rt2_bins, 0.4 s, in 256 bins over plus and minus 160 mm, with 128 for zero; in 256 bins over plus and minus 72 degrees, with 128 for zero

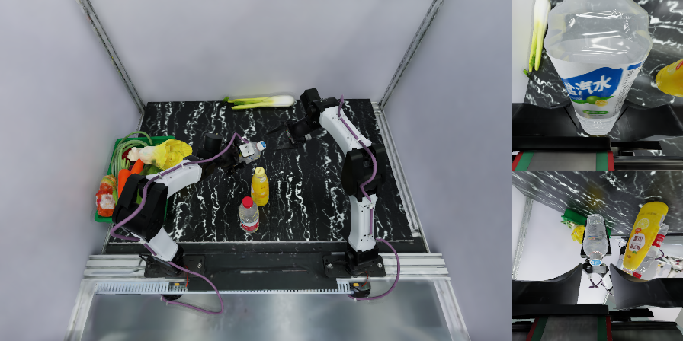R 389 -33 199, -6 77 -64, -87 -35 -35, 57. L 381 98 95, 51 -62 -60, -86 -35 -37, 55. Camera -176 9 958, 51 2 -86, 0 -100 -2

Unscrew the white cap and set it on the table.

0 128 128 128 128 128 128 93 128 128 128 128 128 128 126
